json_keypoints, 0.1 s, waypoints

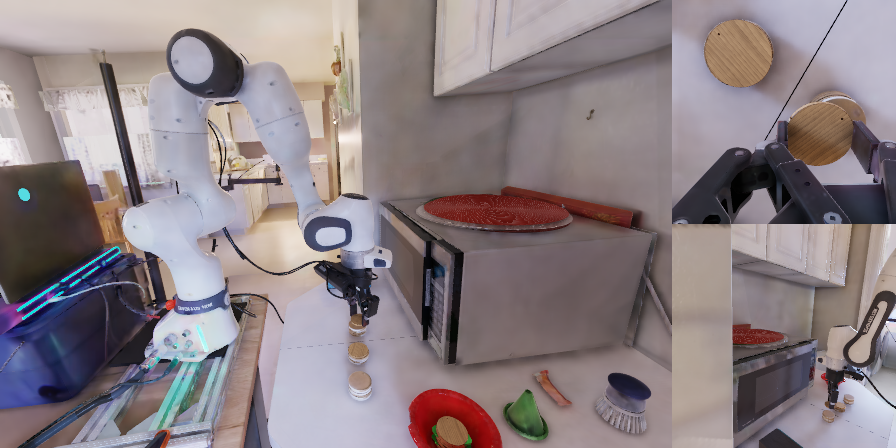R 404 4 62, 1 2 -100, -51 86 2, 50. Camera 320 -645 523, 5 96 -28, 100 -6 -5
{"arm": {"points": [403.5, 1.0, 181.8, 421.9, -26.6, 61.3, 386.3, 33.7, 62.4]}}

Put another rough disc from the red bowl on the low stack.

{"arm": {"points": [387.6, -68.2, 186.7, 393.9, -94.4, 66.6, 381.3, -40.9, 66.8]}}
